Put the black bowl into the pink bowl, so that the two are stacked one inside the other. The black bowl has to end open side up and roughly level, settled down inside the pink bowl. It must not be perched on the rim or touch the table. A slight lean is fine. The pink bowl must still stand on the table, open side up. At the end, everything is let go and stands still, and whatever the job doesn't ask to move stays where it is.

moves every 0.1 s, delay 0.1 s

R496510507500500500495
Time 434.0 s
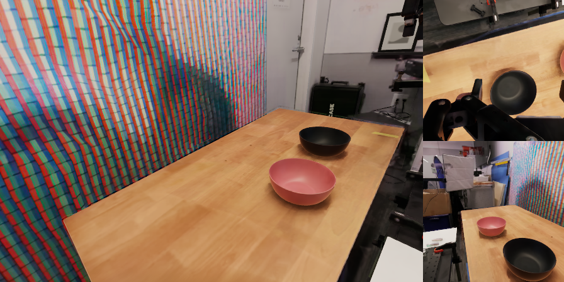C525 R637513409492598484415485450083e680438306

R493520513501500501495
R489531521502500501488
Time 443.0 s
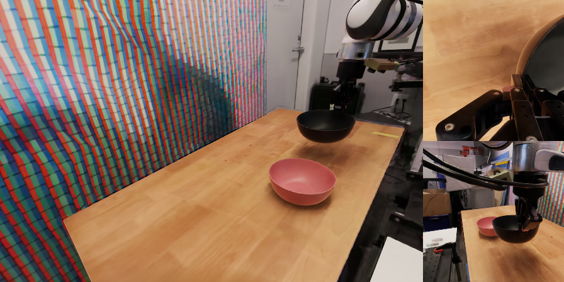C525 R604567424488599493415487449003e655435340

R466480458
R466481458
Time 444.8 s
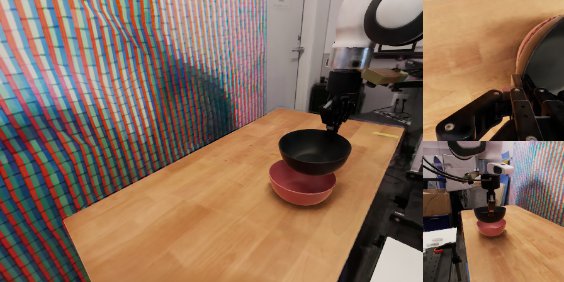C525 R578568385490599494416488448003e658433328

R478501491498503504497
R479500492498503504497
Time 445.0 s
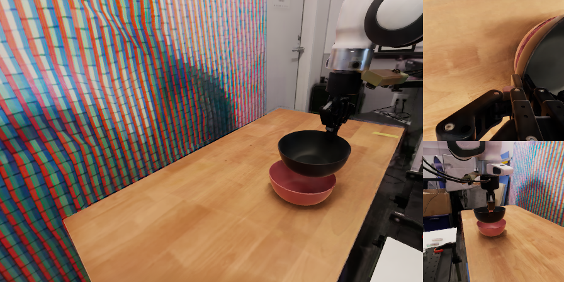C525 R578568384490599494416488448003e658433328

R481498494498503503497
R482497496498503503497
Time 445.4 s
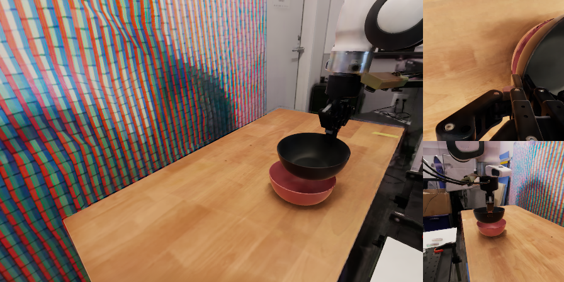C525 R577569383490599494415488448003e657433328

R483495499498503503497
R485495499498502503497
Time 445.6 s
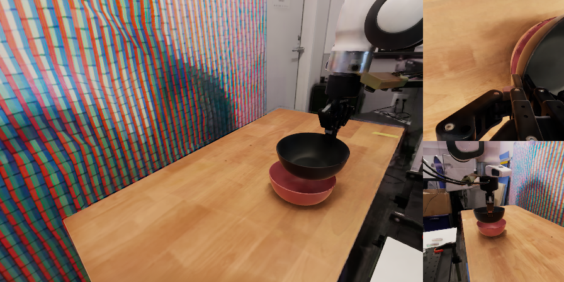C525 R576569382489599493415487449003e657433328

R488497500
R493498501
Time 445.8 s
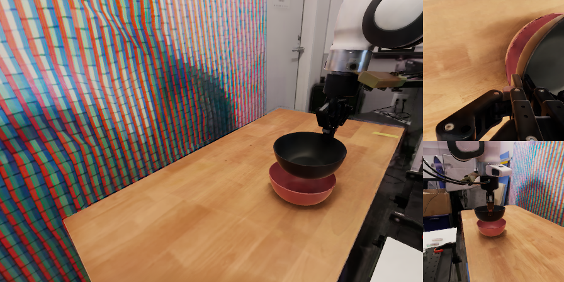C525 R574568382487599493415485450003e657433328

R497500501
hold
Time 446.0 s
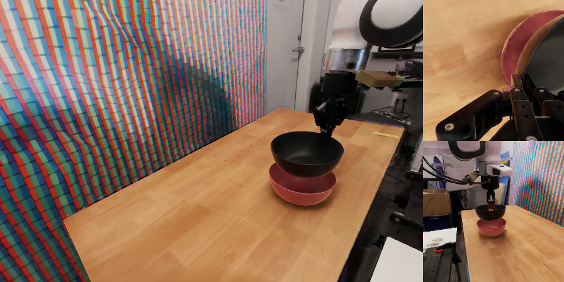C525 R573568382487599492414485451003e656433328

hold
hold
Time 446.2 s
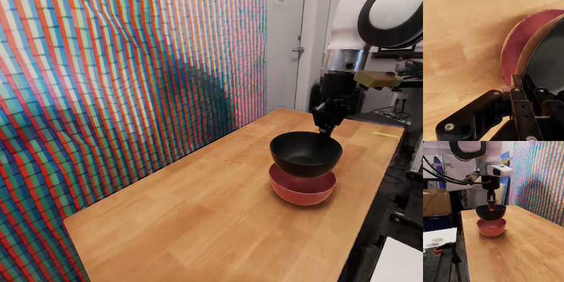C525 R572568382487599492414485451003e656434329

hold
hold
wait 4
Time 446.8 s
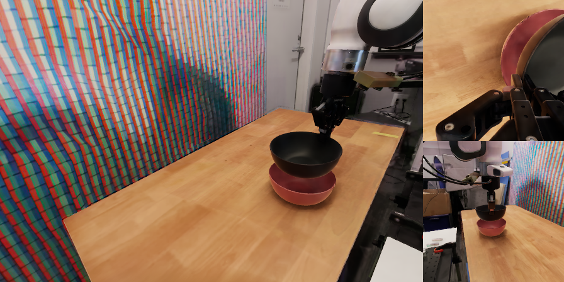C525 R572568382487599492414485451003e656434329

hold
R502513500
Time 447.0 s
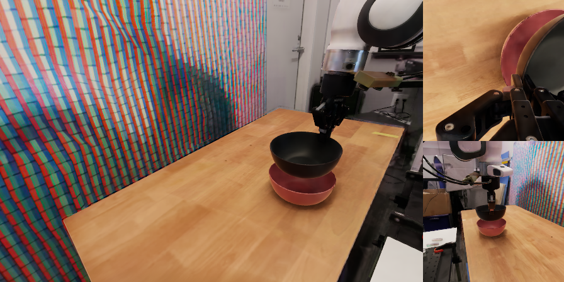C525 R572568382487599492415485450003e656434329

R502524500
R502532501500500501497
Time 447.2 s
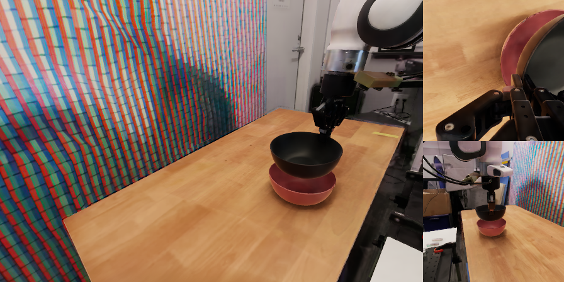C525 R572569382487599492415484450003e655434329

R502535501
R501532501
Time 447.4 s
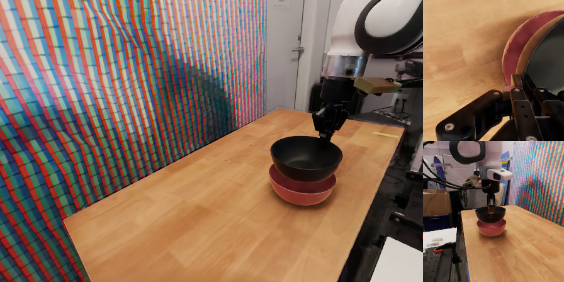C525 R573573382486599491415483450003e653434331

R500527502
R499522502
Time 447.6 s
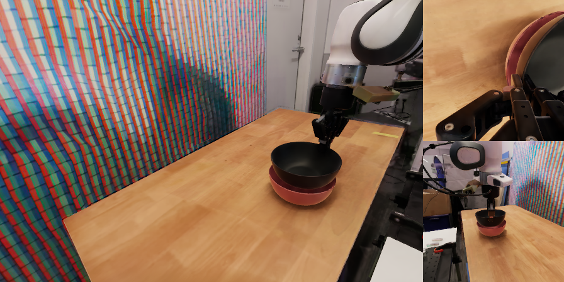C525 R573577382486599491415483450003e650435333

R499517502500500501497
R499512502
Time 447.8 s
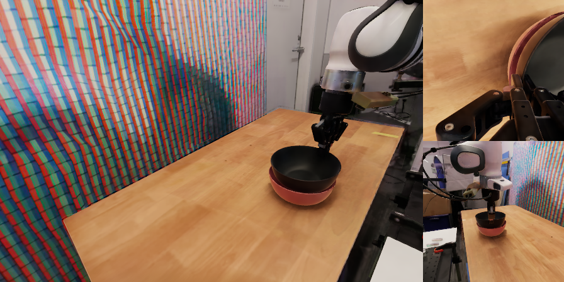C525 R573580382486599491415483450003e647435335

R499511502
R498510503
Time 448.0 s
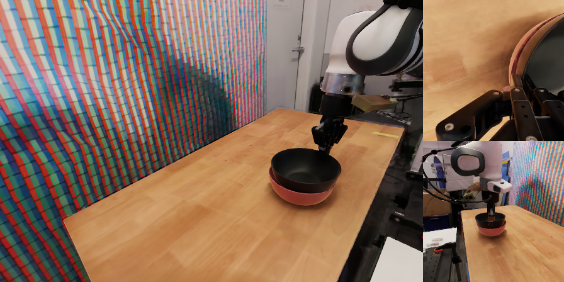C525 R573582382486598490415482450003e646435336

R498512503
R498513502
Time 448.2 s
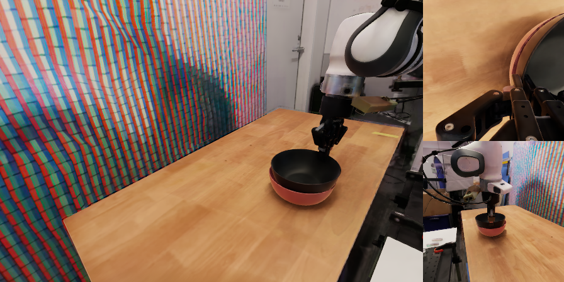C525 R573582382485598490415482450003e645436336

R498511502
R498508502
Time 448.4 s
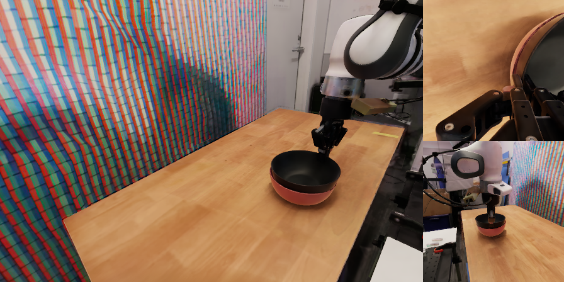C525 R573583382485598490415482450003e644436337

R498505502
R497503503
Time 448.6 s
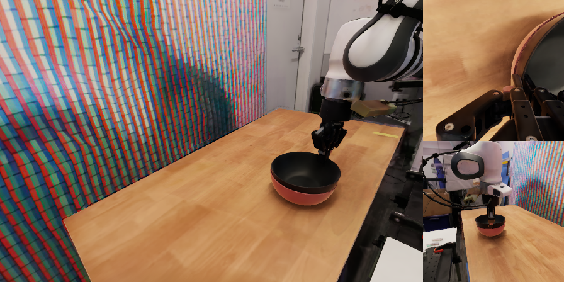C525 R574585382485598490415482450003e643436337

R498503502
R499502502
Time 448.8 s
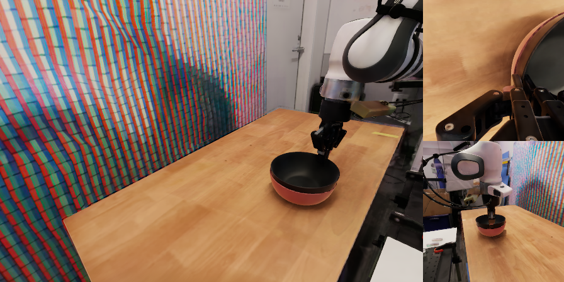C525 R573585382485598490415482450003e643436337

hold
hold
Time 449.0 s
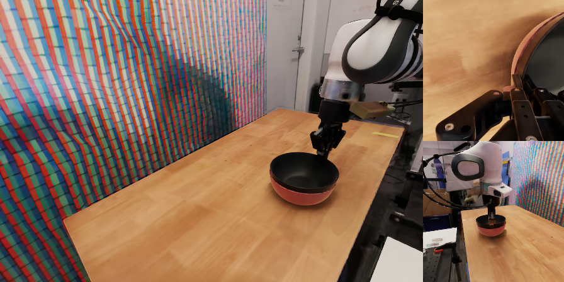C525 R573585382485598491415483450003e642437338

hold
R500500500500500500519
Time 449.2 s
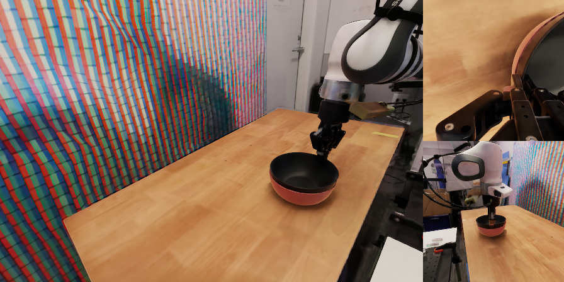C525 R573586383485598491415483450003e642437338

R500500499500500500519
R500500499500500500517
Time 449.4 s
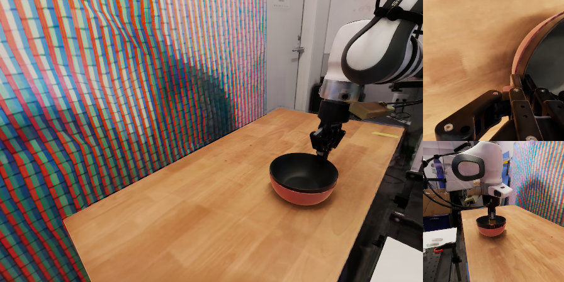C525 R573585383485598491415483450009e642437338

R500500499500500500509
R501500500
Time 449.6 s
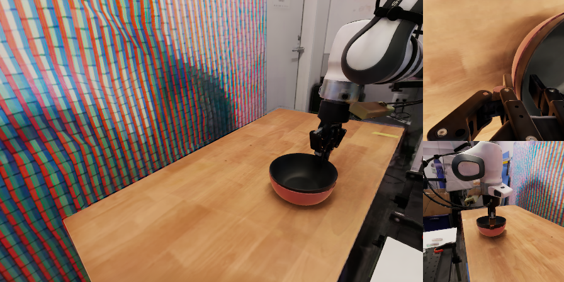C525 R573585383485598491415483450022e642437338

hold
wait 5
R502491500500500500518
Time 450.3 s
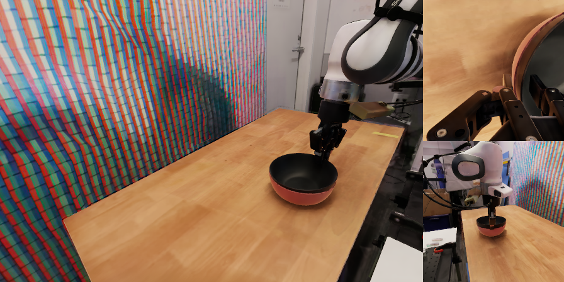C525 R573585383485598491415483450022e642437338

R503482501500500500518
R506462503500500500538
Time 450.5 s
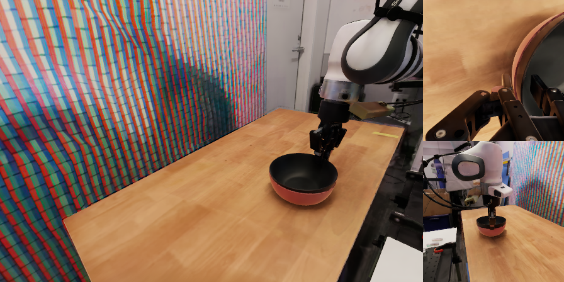C525 R573585383485598491415483450024e642437338

R510443503500500500529
R514431503499500499540
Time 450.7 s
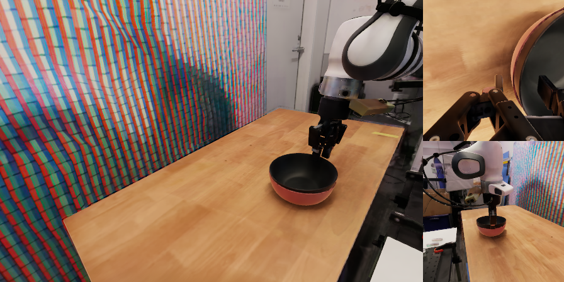C525 R572582384484598491416482449045e645436336

R517426503500501499534
R516445501500502498525
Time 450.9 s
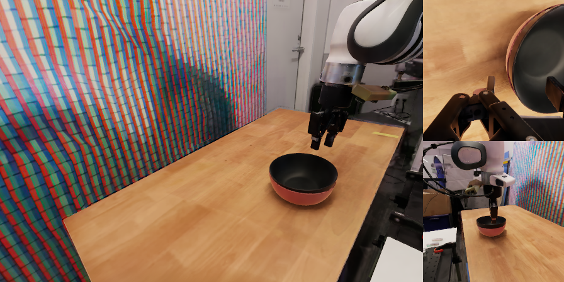C525 R572576384484598491416481449057e650435334

R515466499500502497517
R513485497500502496509
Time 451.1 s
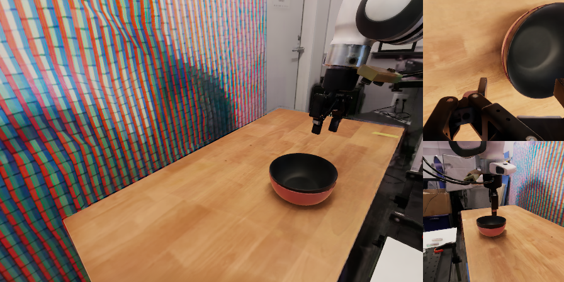C525 R573564385482598491417480449077e658433328

R513496497500502496500
R513500498500502495500
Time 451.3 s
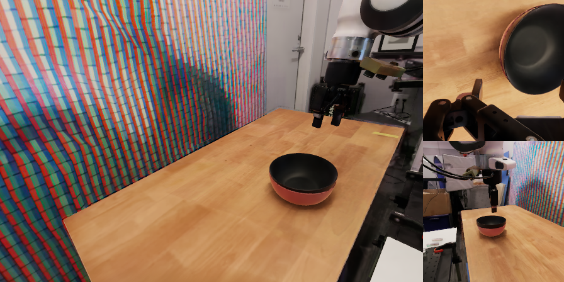C525 R573562385481598491417479448083e661433326

R512500498500502496500
R510498499500502497500
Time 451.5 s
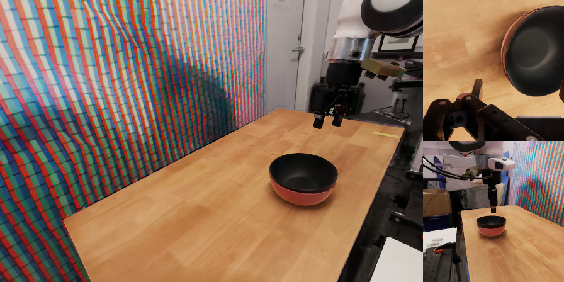C525 R575563385483598491416480449083e661433326

R506497499
R503497499
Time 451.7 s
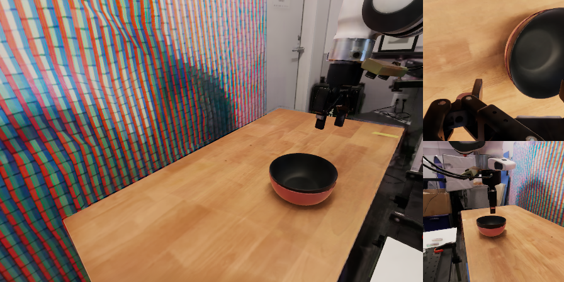C525 R576563385484598491416482450083e661433326

R501497499
hold
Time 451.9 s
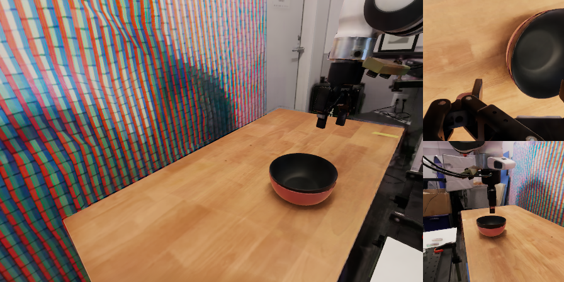C525 R577562385485598491415482450083e661433326

hold
hold
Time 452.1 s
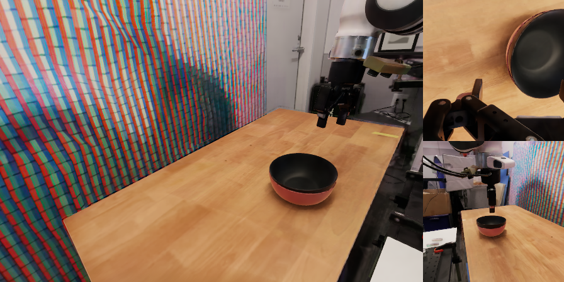C525 R577562385485598491415482450083e662433325

hold
hold
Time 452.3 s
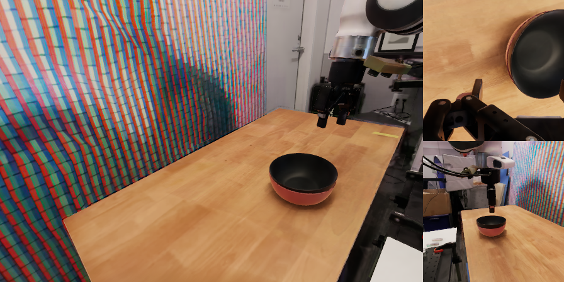C525 R577562385485598491415482450083e662433325

hold
hold
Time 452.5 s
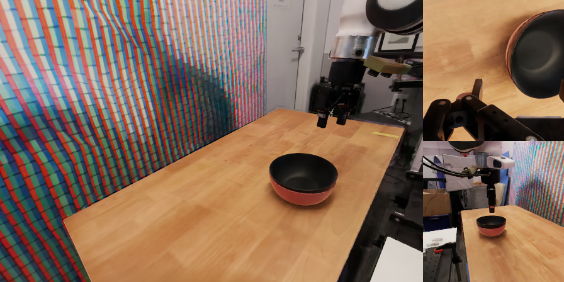C525 R577562385485598491415482450083e662433325

hold
hold
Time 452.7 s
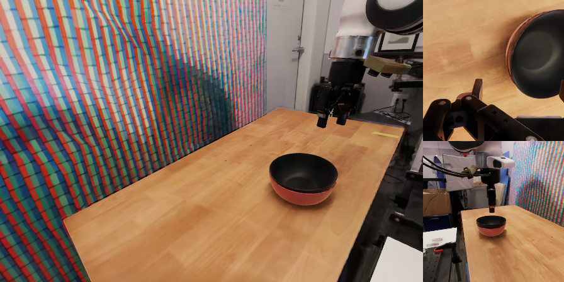C525 R577562385485598491415482450083e662433325

hold
hold
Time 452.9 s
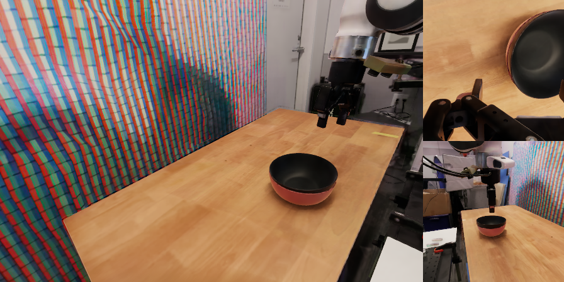C525 R577562385485598491415482450083e662433325

hold
hold
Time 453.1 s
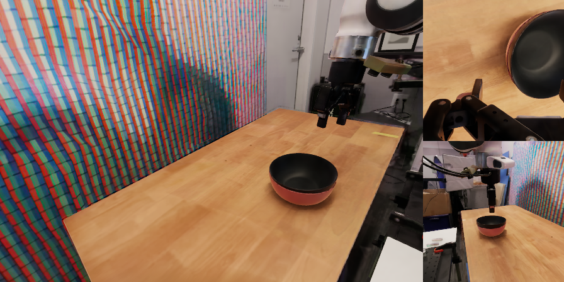C525 R577562385485598491415482450083e662433325

hold
hold
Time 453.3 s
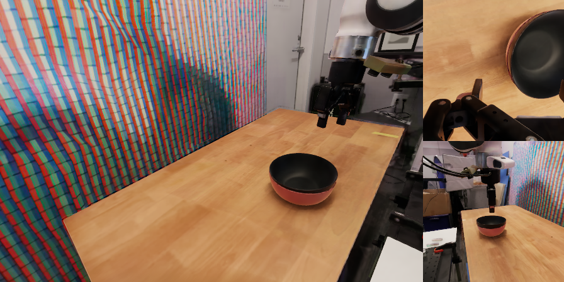C525 R577562385485598491415482450083e662433325

done
